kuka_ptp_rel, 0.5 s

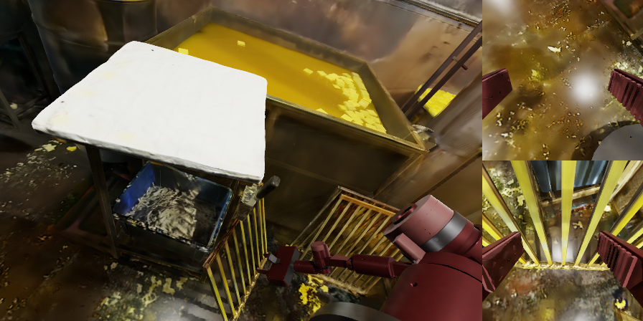R joints 111 -34 -142 -67 -12 -8 61, 283 -561 124, 55 22 -81, 40 -92 3, 71. L joints 75 89 -78 -84 9 46 -16, 469 402 219, 50 0 -87, -1 -100 0, 92. Base. Head -41 51. Camera 209 -34 1140, 43 -57 -70, -60 -76 25

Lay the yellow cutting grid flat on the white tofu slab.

R: PTP_REL {A1 7.66, A2 -7.82, A3 -4.49, A4 13.46, A5 -1.89, A6 -3.71, A7 0.94}
R: GRIP(45.9)
SET_base({forward 0.3, left -0.1, turn_left -0.04})
